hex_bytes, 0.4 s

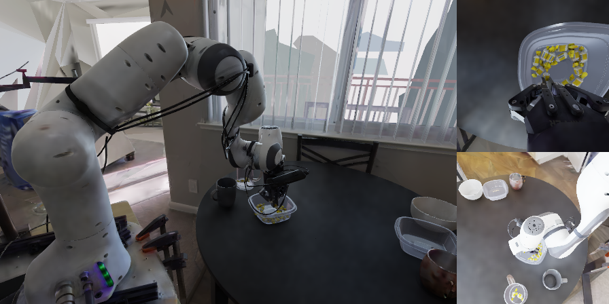R 199 581 836, 14 99 4, -94 15 -32, 13. Camera 611, 0 38 92, 100 -1 0

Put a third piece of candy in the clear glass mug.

7427B75497C47FC80FFFF
